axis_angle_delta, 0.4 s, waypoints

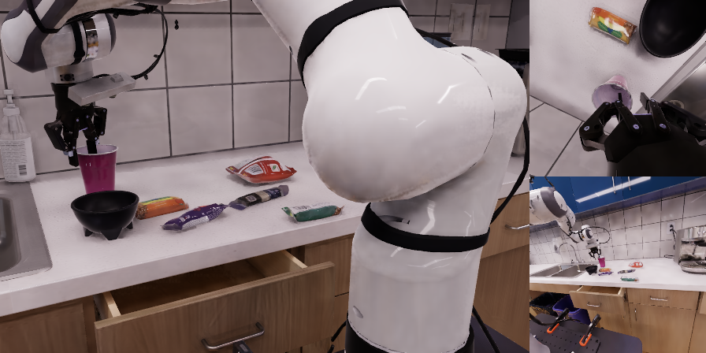R 773 182 299, 16 -7 -98, -51 85 -15, 45. Camera -309 310 568, 85 -44 -29, -46 -89 0

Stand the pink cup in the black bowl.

position: 0.9 0.1 -0.8; rotation: 0.57 -0.82 0.00 1.7; gripper: 4.6
